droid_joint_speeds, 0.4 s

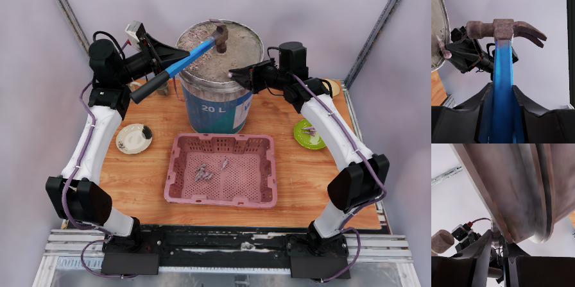R joints 22 97 99 -25 -25 97, 421 -29 379, 61 70 -36, -46 -5 -89, 13. L joints -7 86 89 8 53 -88, 370 104 491, 50 -86 11, -20 0 98, 25. Camera -175 5 968, 51 3 -86, 2 -100 -2

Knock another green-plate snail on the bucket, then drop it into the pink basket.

[-0.01, 0.01, 0.00, -0.01, -0.02, -0.01, 1.00, -0.17, 0.31, 0.33, 0.00, 0.01, 0.01, 1.00]
